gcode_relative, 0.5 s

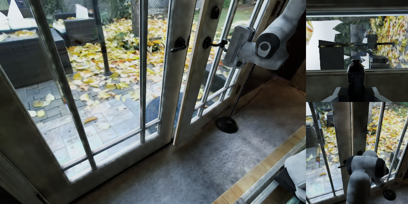R 583 -286 169, 99 15 1, 1 2 -100, 17. Camera 69 495 442, 65 -44 -62, -54 -84 3

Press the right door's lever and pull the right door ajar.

G91 G1 X1.4 Y0.8 Z7.9 A-5.7 B-0.8 C0.1 S0.0
